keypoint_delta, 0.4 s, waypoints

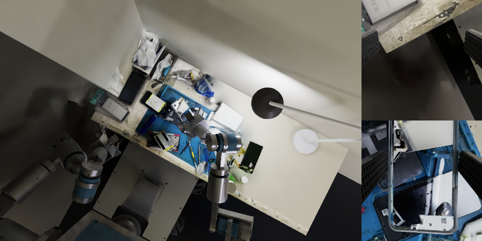R 26 1037 82, -21 92 34, 81 -3 59, 72. L -309 950 -16, -16 95 25, 51 30 -81, 86. Camera 1098, 0 100 5, 100 0 0

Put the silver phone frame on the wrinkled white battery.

R408503529502497497466491507 L502499500503501498499497506
